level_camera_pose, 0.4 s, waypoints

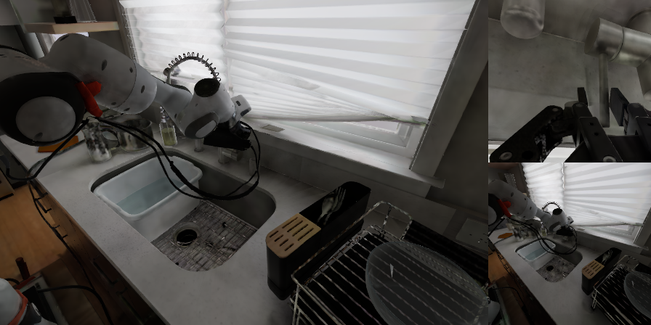R -30 427 875, 22 76 62, -94 -1 35, 26. Camera 560, -1 52 85, 100 2 0
R493607469522576562406499535026

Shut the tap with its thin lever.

R495607468523574563406500534025
